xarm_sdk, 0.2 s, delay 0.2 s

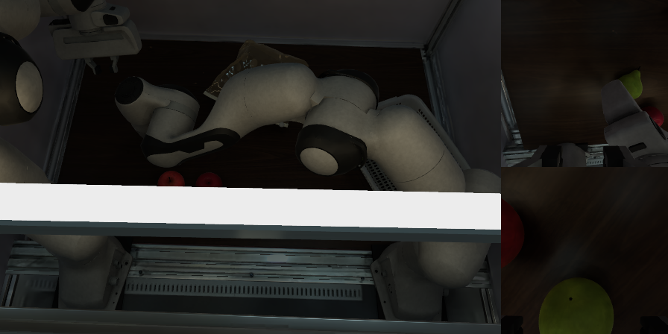R 308 243 82, 12 -13 -98, 76 65 0, 76. L 401 376 273, -46 -12 -88, 4 -99 12, 27. Camera -298 19 1150, 45 -1 -89, 3 -100 2
right.set_servo_cartesian([308.3, 242.6, 82.0, 179.9, 10.2, 130.3])
right.set_gripper_position(832)
left.set_servo_cartesian([400.7, 376.3, 272.7, 172.2, 27.3, -1.4])
left.set_gripper_position(295)

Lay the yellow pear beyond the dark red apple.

right.set_servo_cartesian([297.2, 176.1, 187.4, 181.3, 2.8, 133.9])
right.set_gripper_position(841)
left.set_gripper_position(298)
